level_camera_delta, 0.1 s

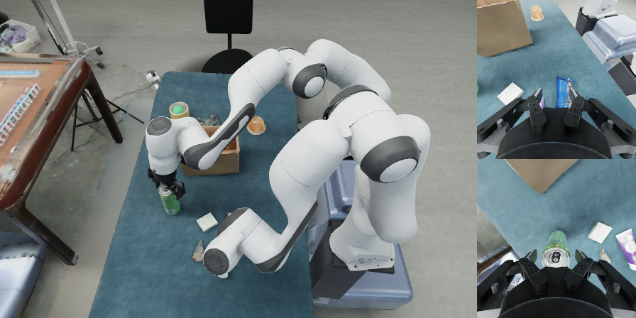R -255 974 599, -10 99 -5, 84 6 -53, 85. L 17 1011 465, 22 77 60, 94 0 -35, 60. Camera 1101, 0 79 61, 100 0 0

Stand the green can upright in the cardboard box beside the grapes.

R504500501501500499501 L528495508499504499499
